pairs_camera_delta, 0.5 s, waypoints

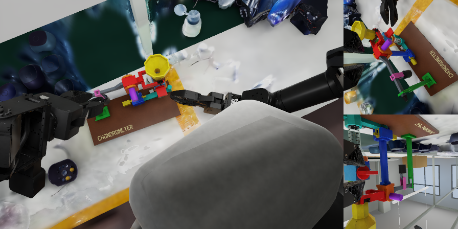R 6 -65 763, -98 -20 -6, 10 -22 -97, 25. L -181 -38 529, 17 -29 94, -94 -34 7, 21. Camera 873, 0 -20 -98

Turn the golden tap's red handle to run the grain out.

R: position x=-33 y=-6 z=-1 rotation rx=+0.1 ry=+0.1 rz=+0.0 grip=-1 | L: position x=+0 y=+0 z=+0 rotation rx=+0.0 ry=-0.1 rz=+0.0 grip=+1
